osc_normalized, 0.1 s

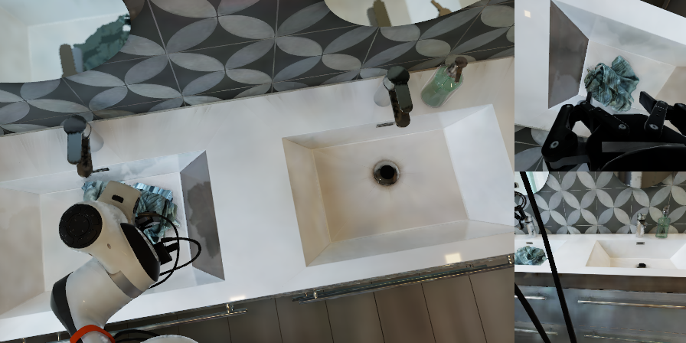R 416 367 249, 10 3 -99, -52 85 -3, 88. Camera 294 74 1375, 25 3 -97, 12 -99 0

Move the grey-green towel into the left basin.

[-0.003, -0.001, 0.068, 0.000, 0.000, 0.000, -1.00]
